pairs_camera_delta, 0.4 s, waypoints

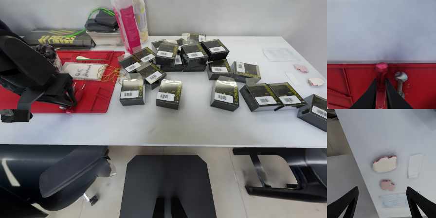R 581 -137 324, 2 33 94, -99 -12 7, 71. L -293 -19 328, -1 51 86, -100 -1 0, 13. Base. Camera 299, 0 -49 -87

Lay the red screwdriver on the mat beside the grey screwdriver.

R: position x=+0 y=+0 z=+0 grip=+1 | L: position x=+0 y=-3 z=+4 rotation rx=+1.1 ry=-0.2 rz=-0.2 grip=-6 | base forward=+0 left=+0 turn_left=+0.1
